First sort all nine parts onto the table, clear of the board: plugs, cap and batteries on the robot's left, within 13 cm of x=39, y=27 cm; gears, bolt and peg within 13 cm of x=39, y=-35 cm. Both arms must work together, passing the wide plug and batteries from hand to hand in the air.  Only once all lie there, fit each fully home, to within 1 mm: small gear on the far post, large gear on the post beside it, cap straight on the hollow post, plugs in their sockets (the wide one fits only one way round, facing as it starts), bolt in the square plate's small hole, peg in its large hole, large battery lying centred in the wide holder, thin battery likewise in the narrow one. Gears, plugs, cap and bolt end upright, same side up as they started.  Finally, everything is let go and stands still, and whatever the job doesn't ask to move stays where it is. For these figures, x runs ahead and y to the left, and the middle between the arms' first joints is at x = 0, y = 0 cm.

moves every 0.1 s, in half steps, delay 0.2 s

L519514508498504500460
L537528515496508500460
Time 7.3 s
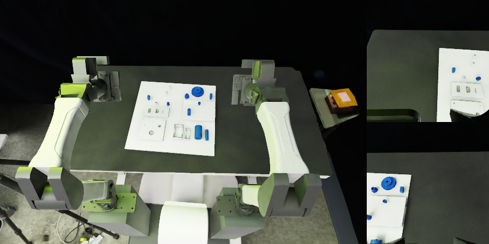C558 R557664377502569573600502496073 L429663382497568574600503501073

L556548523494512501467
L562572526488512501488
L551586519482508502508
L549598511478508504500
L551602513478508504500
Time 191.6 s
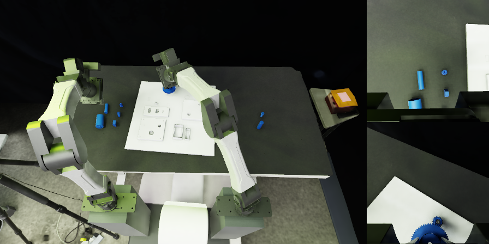C558 R480701426467573560589503545029 L410687391499583555600503497029

R482514498502492500490
R482520498502492500490
R484518499502492500490
R487518493500492498490
R489520491498492498490
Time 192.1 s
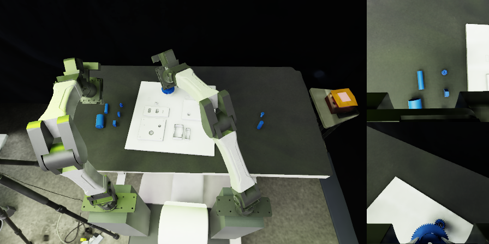C558 R479701427466572561589503546029 L410687391499583555600503497029

R489520491498494498490
R489520491498494498490
R489520491498494498490
R491518491496494498490
R495516491
R499510494
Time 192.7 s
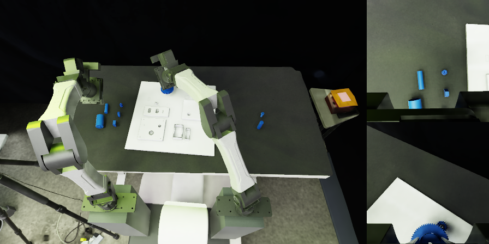C558 R478702427465572560588502548029 L410687391499583555600503497029

R502504496
hold
hold
hold
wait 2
R502496500
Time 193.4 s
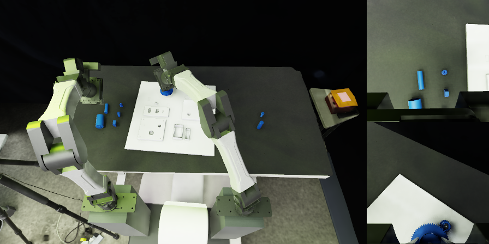C558 R477704426465573559587502549029 L410687391499583555600503497029

R502494500
R500494502
R500494502
R500494502
R500494502
R500494502
R500494502
R500494502
R500494502
R500494502
R498500504
R498504504
R498506504
R498508504498500500490
R498510504
R498512504
R495512506
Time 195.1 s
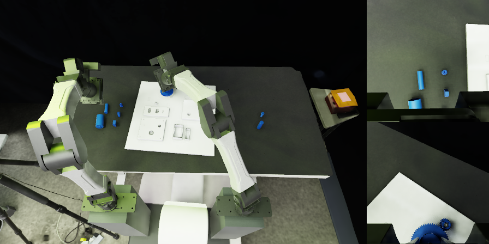C558 R478705425466574558587502549029 L410687391499583555600503497029

R497514506
R495516506
R495518506
R497518506
R497518506
R498520504
R498520504
R498520504
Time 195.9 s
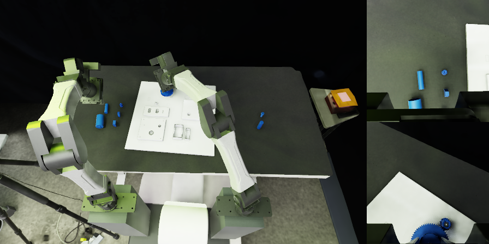C558 R477705426465574558587502549029 L410687391499583555600503497029

R500520502
R500518500
R500506502
hold
hold
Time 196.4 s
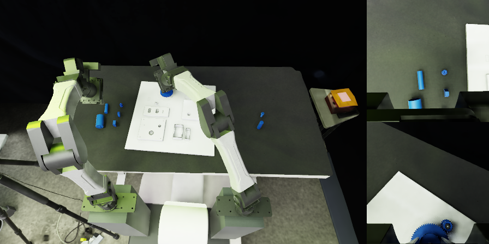C558 R477707426465574558587502549029 L410687391499583555600503497029

R500504500
R500506502
R500508502
R500510500
R500504502
R500500502
R500502502500500500490
